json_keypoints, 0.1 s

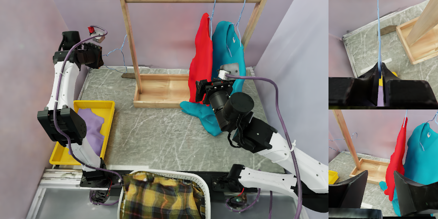R 245 -133 425, 97 23 7, 23 -97 0, 60. L 478 330 303, 79 -24 -56, -37 -92 -14, 3. Camera -185 -11 884, 56 4 -83, 3 -100 -2
{"right": {"points": [128.7, -160.4, 417.4, 236.1, -94.0, 425.3, 254.5, -172.1, 425.3]}, "left": {"points": [382.8, 357.8, 370.8, 473.5, 318.8, 301.7, 482.2, 340.3, 304.9]}}

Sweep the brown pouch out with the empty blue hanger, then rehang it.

{"right": {"points": [128.8, -160.4, 417.1, 236.0, -93.2, 425.2, 254.7, -172.7, 425.1]}, "left": {"points": [359.4, 365.0, 359.7, 445.5, 322.6, 286.9, 453.8, 340.7, 289.0]}}
